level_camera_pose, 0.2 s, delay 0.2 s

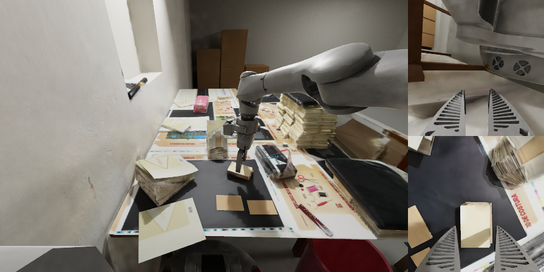R 168 512 598, 0 100 0, 46 0 89, 80. L -219 740 92, -8 65 76, 20 76 -62, 53. Base. Camera 576, -1 51 86, 100 1 0
R542628399500600500546500589080 L445685273492565576520576438053 B500500500

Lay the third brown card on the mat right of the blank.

R542631399500600500546500589082 L445685273492565576520576438054
